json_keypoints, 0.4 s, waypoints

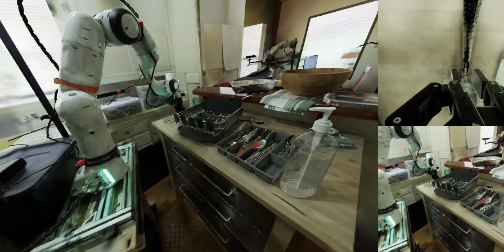R 490 366 21, 11 3 -99, -27 96 0, 22. Camera 215 -554 383, 30 85 -43, 92 -38 -11
{"arm": {"points": [476.9, 363.0, 140.6, 495.2, 346.0, 21.4, 484.0, 386.6, 21.3]}}

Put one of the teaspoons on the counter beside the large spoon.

{"arm": {"points": [468.3, 348.8, 275.5, 491.4, 324.1, 158.5, 482.0, 364.6, 155.5]}}
